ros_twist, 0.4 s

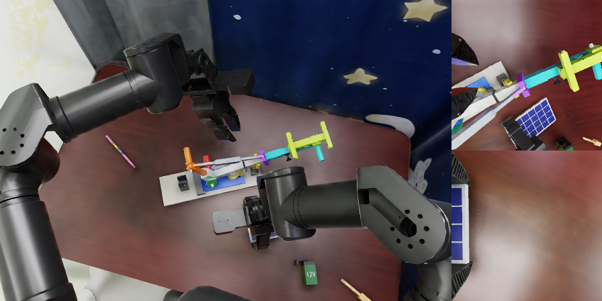R 309 -14 5, -7 11 -99, 89 45 -1, 84. L 499 91 154, -17 -47 -86, -99 6 16, 28. Camera 148 14 969, 35 9 -93, 26 -97 0

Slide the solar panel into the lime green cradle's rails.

right_twist: {linear: {x: 0.016, y: -0.081, z: 0.207}, angular: {x: -0.19, y: -0.01, z: 0.91}}
right_gripper: {position: 0.043}
left_twist: {linear: {x: 0.000, y: 0.000, z: 0.000}, angular: {x: 0.00, y: 0.00, z: 0.00}}
left_gripper: {position: 0.029}
